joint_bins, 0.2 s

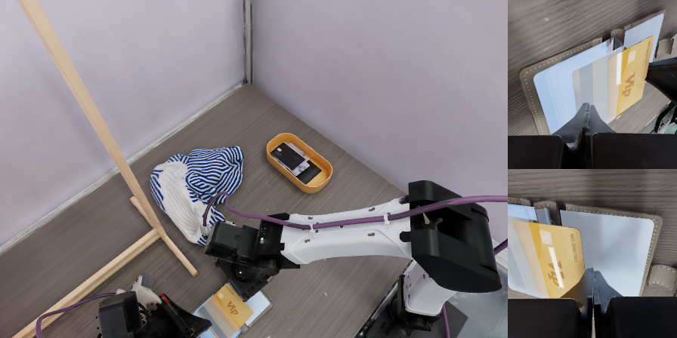R joints 32 101 61 -32 -5 39, 271 -86 26, 21 25 -95, -7 -96 -27, 0. L joints -30 110 63 -14 33 -37, 287 9 31, 7 -67 -74, -7 -74 67, 0. Camera 148 6 759, 38 -39 -84, -71 -70 0

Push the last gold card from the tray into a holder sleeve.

129 129 130 130 128 129 1 128 128 129 127 128 128 1
